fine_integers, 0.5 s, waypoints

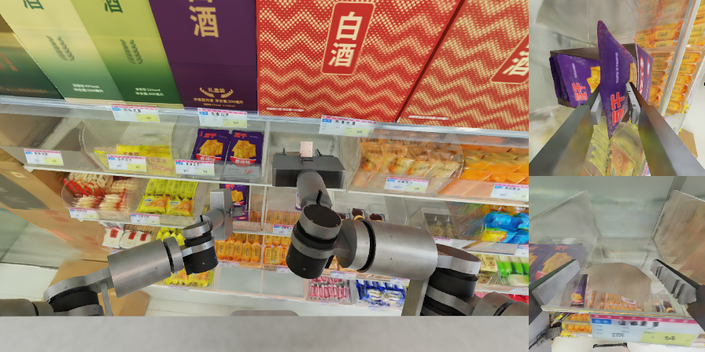R 514 -94 419, 89 -3 -46, -3 -100 -1, 78. L 517 107 127, 63 -19 -75, -77 -3 -64, 21. Base. Camera 84 2 906, 59 0 -81, 0 -100 0
51423,-9404,41920,26742,-500,16253,7755,51734,10747,12737,-18372,19156,-8719,2089,0,0,0

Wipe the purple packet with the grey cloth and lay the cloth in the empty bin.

51472,-9477,41873,26719,-498,16236,7755,50040,10710,13294,-18677,19536,-8265,0,-6,-9,1
